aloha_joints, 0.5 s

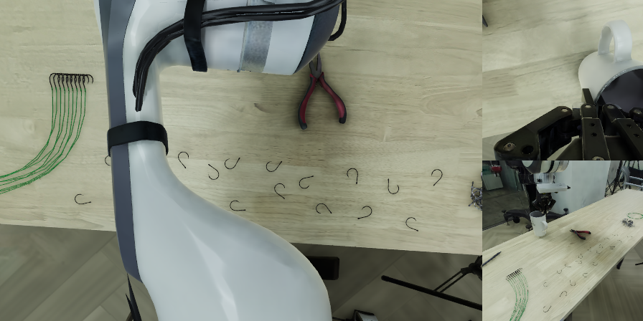R joints -1 71 -2 -42 7 116 10, 807 -2 119, 3 9 -100, 25 96 10, 6. Camera 645 -10 751, -15 2 -99, 1 -100 -2
[-0.015, 1.241, -0.032, -0.738, 0.125, 2.019, 0.182, 0.06]

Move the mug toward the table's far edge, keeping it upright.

[-0.015, 1.232, -0.034, -0.774, 0.133, 2.034, 0.172, 0.05]
